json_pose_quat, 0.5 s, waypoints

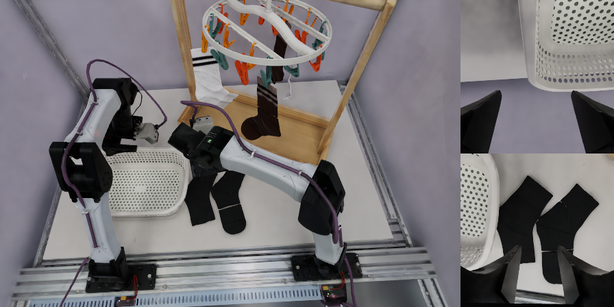R 272 31 161, 51 9 -85, 18 -98 1, 45. L 403 350 132, -6 25 -97, -100 1 6, 85. Camera -126 -29 888, 52 -1 -85, -5 -100 -2
{"right": {"position": [0.272, 0.031, 0.161], "rotation": [0.021, -0.959, -0.086, -0.269], "gripper": 0.045}, "left": {"position": [0.403, 0.350, 0.132], "rotation": [0.065, -0.696, 0.707, 0.109], "gripper": 0.085}}

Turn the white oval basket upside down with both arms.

{"right": {"gripper": 0.046}, "left": {"position": [0.405, 0.354, 0.127], "rotation": [0.059, -0.688, 0.713, 0.125], "gripper": 0.086}}
